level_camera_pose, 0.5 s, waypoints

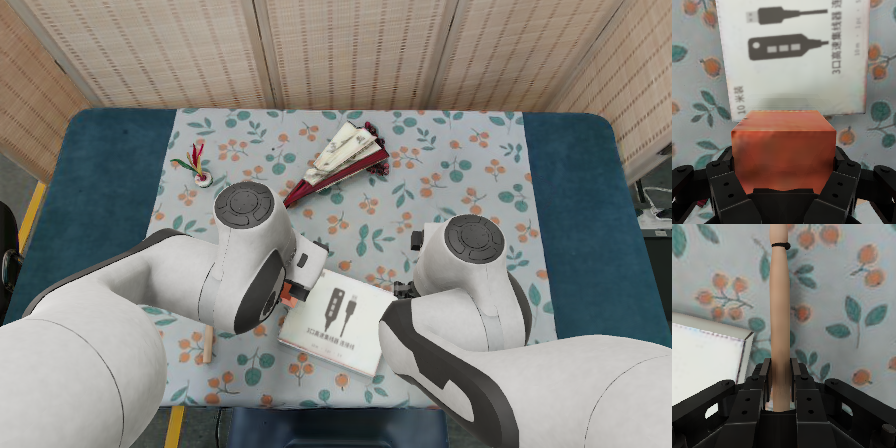R 159 771 172, 0 100 -1, 100 0 -10, 16. L -104 747 208, 2 100 0, -41 1 -91, 68. Camera 864, -1 92 40, 100 1 0
R540693293500600499600500490016 L474687302502600500459501409068

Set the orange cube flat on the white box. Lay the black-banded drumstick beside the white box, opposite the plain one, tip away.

R559703295500600500600500504000 L494685291500600500459500409028
